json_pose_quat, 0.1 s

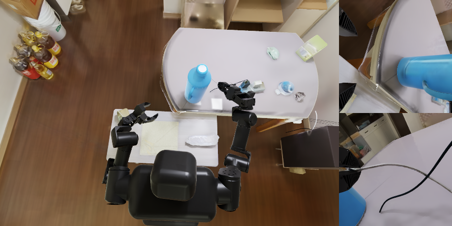R 620 -292 233, 72 50 -48, -62 16 -77, 4. L 441 132 209, 57 -60 -56, -76 -64 -9, 76. Camera 68 8 1298, 31 2 -95, 4 -100 -1
{"right": {"position": [0.620, -0.292, 0.233], "rotation": [0.496, -0.637, 0.578, -0.118], "gripper": 0.004}, "left": {"position": [0.441, 0.132, 0.209], "rotation": [0.159, 0.791, -0.395, 0.439], "gripper": 0.076}}

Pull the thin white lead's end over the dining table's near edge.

{"right": {"position": [0.608, -0.311, 0.246], "rotation": [0.577, -0.643, 0.480, -0.155], "gripper": 0.000}, "left": {"position": [0.434, 0.062, 0.215], "rotation": [0.163, 0.774, -0.429, 0.437], "gripper": 0.062}}
